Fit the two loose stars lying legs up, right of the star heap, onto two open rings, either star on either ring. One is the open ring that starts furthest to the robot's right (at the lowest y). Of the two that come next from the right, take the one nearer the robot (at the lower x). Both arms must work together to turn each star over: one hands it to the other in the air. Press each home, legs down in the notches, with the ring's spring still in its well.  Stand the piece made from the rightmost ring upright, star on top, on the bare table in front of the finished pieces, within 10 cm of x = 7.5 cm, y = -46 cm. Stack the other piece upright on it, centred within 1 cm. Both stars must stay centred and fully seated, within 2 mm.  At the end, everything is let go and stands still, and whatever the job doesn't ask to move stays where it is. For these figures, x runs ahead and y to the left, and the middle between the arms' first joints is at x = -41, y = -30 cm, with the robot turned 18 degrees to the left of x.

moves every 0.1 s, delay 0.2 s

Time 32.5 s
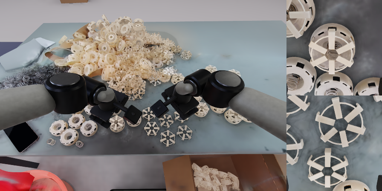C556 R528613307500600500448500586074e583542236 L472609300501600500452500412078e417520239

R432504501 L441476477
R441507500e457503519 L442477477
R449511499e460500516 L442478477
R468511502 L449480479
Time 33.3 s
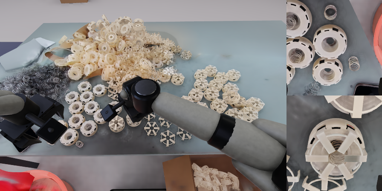C556 R491620308500600500447500585074e557549248 L431594284499600500452499412078e401499212

Re499492503 L497496499
R501499501 L500498500
R501497503
R501498501
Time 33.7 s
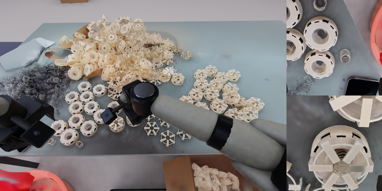C556 R491622307500600499446501584074e556548248 L427592282499600500452499412078e400497208

R501498501
hold
hold
hold
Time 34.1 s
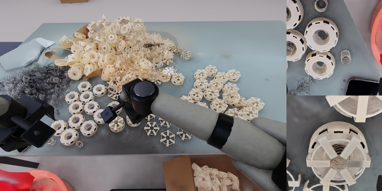C556 R491621308500600500447500585074e556548248 L427592283500600500452500412078e400497208

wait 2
R499506503500501500505
R497512506500501500505
R496514504
R494511501
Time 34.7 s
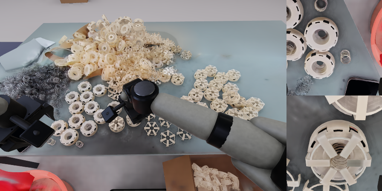C556 R492622309501600499448501585077e556548249 L427592282500600500453500412078e400497208

R496511500
R499510500
R499508500
R498506500
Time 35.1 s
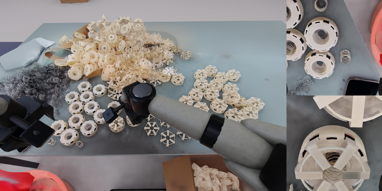C556 R491627309501600499448501586078e553549249 L427592282500600500453500412078e400497208

R497504500e497498501
R497502500e498497502
R498501499
R497499500
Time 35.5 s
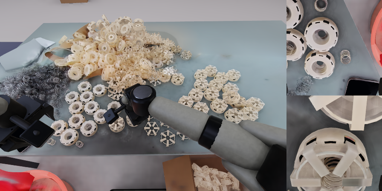C556 R491629310500600499449501586078e552550249 L427592282500600500453500412078e400497208

R497500499
R498500499
hold
hold
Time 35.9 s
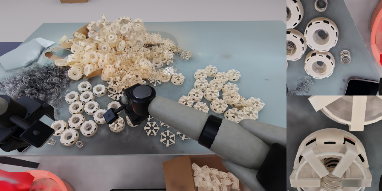C556 R491629310500600499448501586078e552549249 L427592282500600500453500412078e400497208

hold
R499500499500500500478
R500500499500500500478
R500500500500500500489
R500500500500500500495
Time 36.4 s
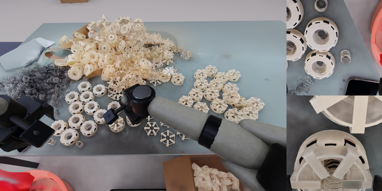C556 R491629309500600499448501585065e552549249 L427592282500600500453500412078e400497208

R500500500500500500495
R500500500500500500495
R504485499500500500505
R507470499
R532463497
R557468493
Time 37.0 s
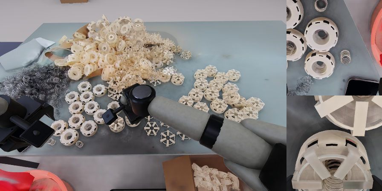C556 R490625308499600499447500585062e555548248 L427592282500600500453500412078e400497208

R578484489499502497500
R583495488499503497500
R580499487
R577499488
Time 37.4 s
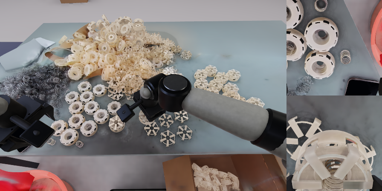C556 R509614304499600499447500585062e573540244 L427592282500600500453500412078e400497208

R576500489
R576503486
R576506485e531487465
R575508486e527490466
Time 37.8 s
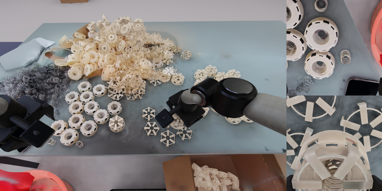C556 R538614299500600500447500585062e590531232 L427592282500600500453500412078e400497208

R564519485
R551526485
R530525492
R515521498
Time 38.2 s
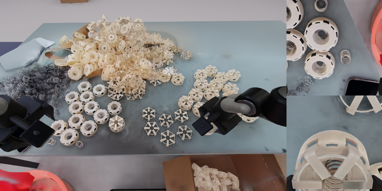C556 R564618294500600500448500585062e599527221 L427592282500600500453500412078e400497208

R505517501
R499516501
R499511501
R501508502
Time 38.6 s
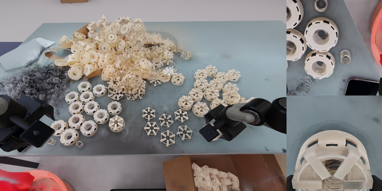C556 R570626292500600499449501586062e600529220 L427592282500600500453500412078e400497208

R502505502e500509498
R502504502e500508498
R501503498
R501502498
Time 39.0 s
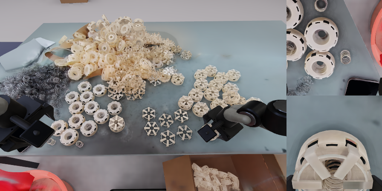C556 R570628293499600500449500586062e599532220 L427592282500600500453500412078e400497208

R501501499
R501502498
R501502498
R501501499
hold
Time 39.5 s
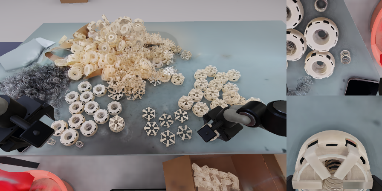C556 R570629293500600500449500586062e599533220 L427592282500600500453500412078e400497208

hold
hold
R500500500500500500514
R500499500500500500512
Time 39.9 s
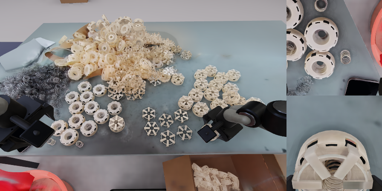C556 R570629293500600500448500586062e599533220 L427592282500600500453500412078e400497208

R500499500500500500508
R499498501
R493484502500501500500
R487471503500502500500
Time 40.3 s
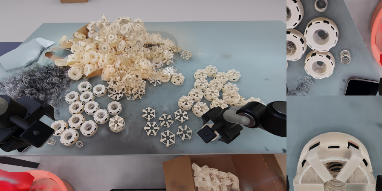C556 R570629292500600499448501586073e599533220 L427592282500600500453500412078e400497208

R466463506501506500500
R451464508501510499500
R432474506501511501500
R425482506501511502500e479529521
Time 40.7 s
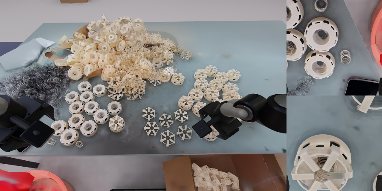C556 R562619294502600499454502589073e599531221 L427592282500600500453500412078e400497208

R426488506500510501500e471534525
R424492506500510502500
R425496505500510502500
R425495507501510501500
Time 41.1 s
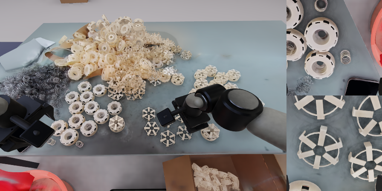C556 R534613296501600499470501595073e590540230 L427592282500600500453500412078e400497208

R425494510502510501500
R423496508501509501500e437501534
R424500507501508501500e433497530
R425501509502508501500
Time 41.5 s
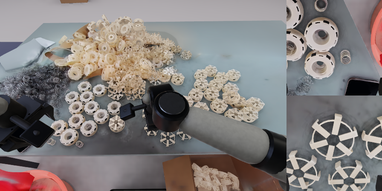C556 R506613298501600498485502599073e570548242 L427592282500600500453500412078e400497208

R434506506501507501500
R443511503501505500500
R463516500
R480517499
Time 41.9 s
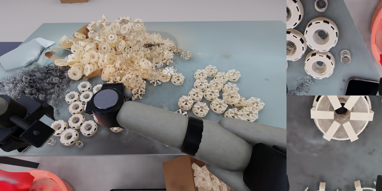C556 R480616301500600499496501600073e545549250 L427592282500600500453500412078e400497208

R493510501e491499500
R498503502e497496502
R500498503
R500497503
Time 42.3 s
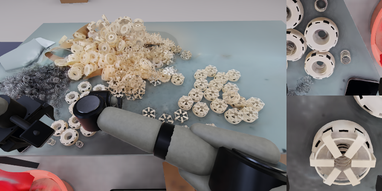C556 R473622301500600498499502600073e535551249 L427592282500600500453500412078e400497208

R499497502
R500497502
hold
hold
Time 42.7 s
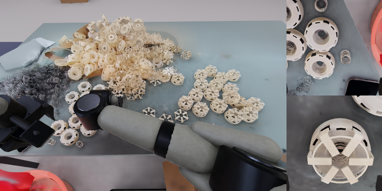C556 R473621301501600499499501600073e535550250 L427592282500600500453500412078e400497208

hold
R498506503500501501506
R496512506500502501506
R496514503
R498514499
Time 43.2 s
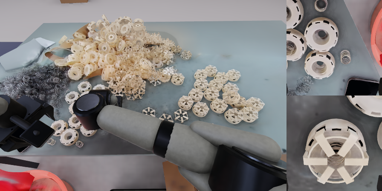C556 R473622303501600500499500600076e534550250 L427592282500600500453500412078e400497208

R499511500
R500510501
R500508501
R500507501
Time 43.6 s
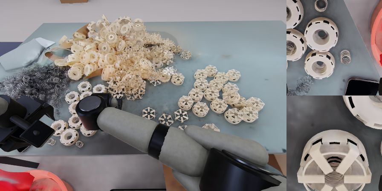C556 R472627303500600500499500600078e532552249 L427592282500600500453500412078e400497208

R500504501
R500502501
hold
hold
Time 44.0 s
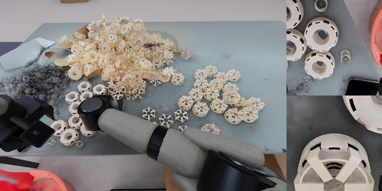C556 R472629303500600499499501600078e531553248 L427592282500600500453500412078e400497208

hold
R501502501
hold
hold
hold
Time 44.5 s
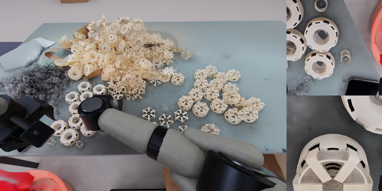C556 R472629303500600499500501600078e531553248 L427592282500600500453500412078e400497208

hold
R500500500500500500479
R500500500500500500479
R500500500500500500489
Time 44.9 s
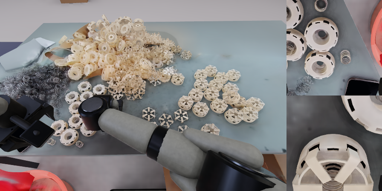C556 R472629303500600499500501600073e531553248 L427592282500600500453500412078e400497208

R500500500500500500495
R500500500500500500495
R500500500500500500495
R502486500500500500505
R503471500
R520458499
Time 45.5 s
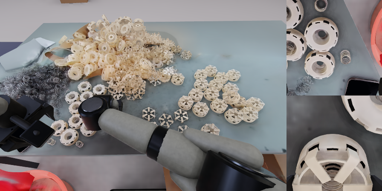C556 R472628303500600499500501600062e532552248 L427592282500600500453500412078e400497208

R537455497
R559471497
R570486496500501497500
R574497492498502497500e562483490
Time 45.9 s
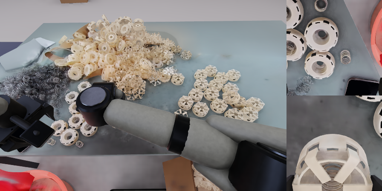C556 R478612302497600501498499600062e544547250 L427592282500600500453500412078e400497208

R573500491498502498500e559482485
R571497495
R569498492
R570500494
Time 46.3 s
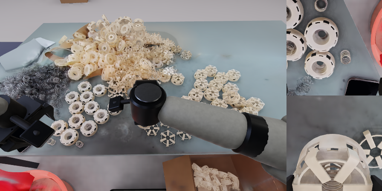C556 R505610299499600500499500600062e567541246 L427592282500600500453500412078e400497208

R570504490
R569505489
R569504489
R568506489
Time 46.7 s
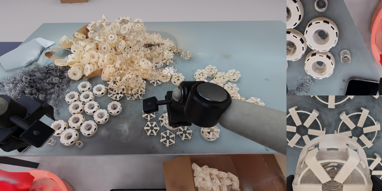C556 R531609298499600501499499600062e586536235 L427592282500600500453500412078e400497208

R568507488
R559509489
R550510490
R532513492e509500486
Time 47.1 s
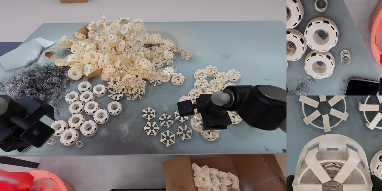C556 R556610295499600501499499600062e598530223 L427592282500600500453500412078e400497208

R520515494e505506491
R509511493
R503505495
hold
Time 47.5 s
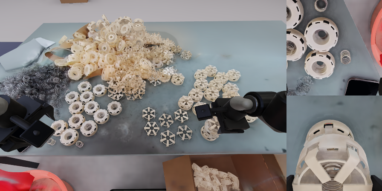C556 R568615293499600500500500600062e601529218 L427592282500600500453500412078e400497208

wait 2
R502506500
R504513501
R503514500
R498512499
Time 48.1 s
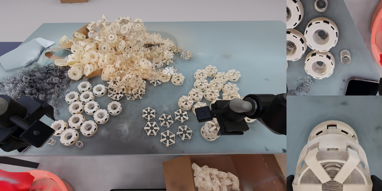C556 R569616293499600500500500600062e601530218 L427592282500600500453500412078e400497208

R497508500
R498507500
R499506500
R498505500
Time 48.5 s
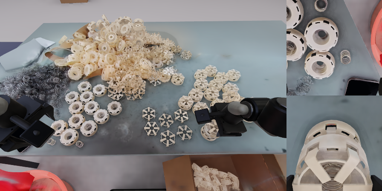C556 R570620293500600499501501600062e601532218 L427592282500600500453500412078e400497208

R498503500
R499502499
R499502499
R499502499
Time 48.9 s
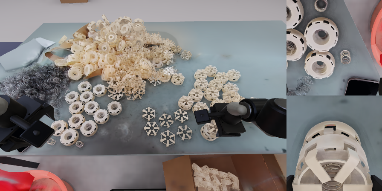C556 R570621293500600499500501600062e601532218 L427592282500600500453500412078e400497208

R499502499
R499502499
R499502499
R499502499
R499500499500499500517
R500499499500500500517
R501491500500500500512
R502483501
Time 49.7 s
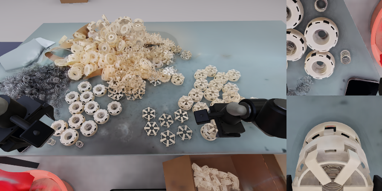C556 R569622293499600499500501600072e601532218 L427592282500600500453500412078e400497208

R503471501
R506462502
R509462504
R510467503
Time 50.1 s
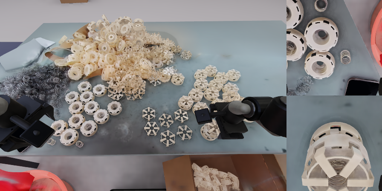C556 R569616292498600499499501600078e601529217 L427592282500600500453500412078e400497208

R508477501
R506482501
R503488501
R501492501
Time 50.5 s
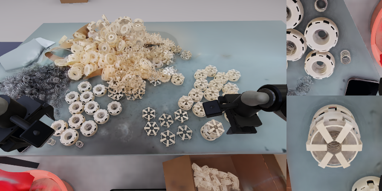C556 R571607293499600500500500600078e603523216 L427592282500600500453500412078e400497208

R500494501
R500495501
R500494501
R500494501
R501495501
R502498501
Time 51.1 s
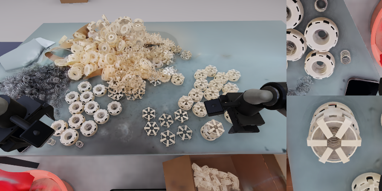C556 R572605293499600499500501600078e603522215 L427592282500600500453500412078e400497208

hold
hold
hold
hold
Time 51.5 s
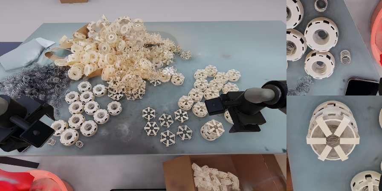C556 R572604293500600500500500600078e603521215 L427592282500600500453500412078e400497208

hold
hold
hold
hold
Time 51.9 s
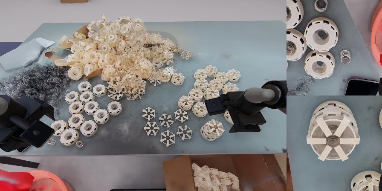C556 R572604293499600500500500600078e603521215 L427592282500600500453500412078e400497208

hold
hold
hold
hold
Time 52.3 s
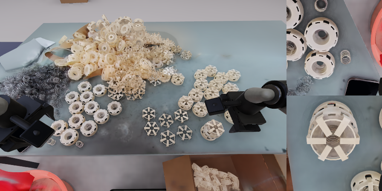C556 R572604293499600500500500600078e603521215 L427592282500600500453500412078e400497208

hold
hold
hold
hold
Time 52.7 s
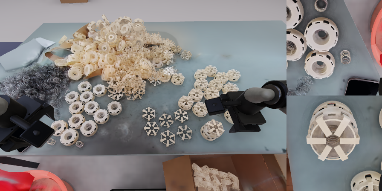C556 R572604293499600500500500600078e603521215 L427592282500600500453500412078e400497208

done
